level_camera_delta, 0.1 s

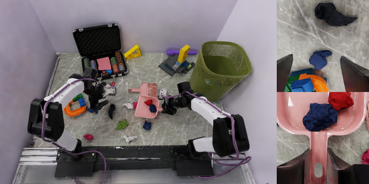R 163 871 416, -71 69 15, 21 1 98, 26. L -201 857 456, 40 91 10, 19 3 -98, 82. Camera 947, 2 85 52, 100 -3 0

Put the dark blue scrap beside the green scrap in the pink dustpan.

R500500500500500500474 L472510488494508510502
